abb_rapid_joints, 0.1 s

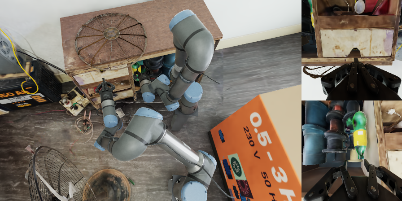R joints -59 -96 -157 -52 26 -53, 341 -503 421, 25 -90 -36, 96 27 -1, 60. L joints -114 -144 -92 47 44 -174, 566 -331 518, 34 -93 -11, 94 34 0, 0. Camera 213 202 1499, 3 -39 -92, -100 -9 0
T_ROB_R: MoveAbsJ [-58.7,-95.5,-157.3,-52.2,26.0,-53.2], vmax, fine, tool0;
T_ROB_R: g_MoveTo 60.3;
T_ROB_L: MoveAbsJ [-113.7,-144.2,-92.0,47.3,44.2,-174.3], vmax, fine, tool0;
T_ROB_L: g_MoveTo 0.4;

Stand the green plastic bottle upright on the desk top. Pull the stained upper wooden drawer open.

T_ROB_R: MoveAbsJ [-60.0,-97.0,-158.5,-44.2,25.2,-58.7], vmax, fine, tool0;
T_ROB_R: g_MoveTo 59.8;
T_ROB_L: MoveAbsJ [-114.0,-144.4,-91.6,47.0,44.5,-174.4], vmax, fine, tool0;
T_ROB_L: g_MoveTo 0.0;
